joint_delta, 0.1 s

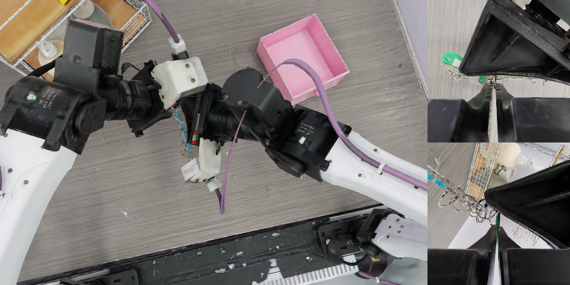R joints 42 87 62 -6 -17 -110, 338 27 230, 41 77 -49, 8 50 86, 4. L joints -30 100 96 -58 31 43, 316 52 221, 10 -64 -76, -99 -15 0, 2. Camera 141 5 764, 18 -4 -98, -22 -98 0

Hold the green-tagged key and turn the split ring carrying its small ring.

R496503483516499498496 L501499503500509499498
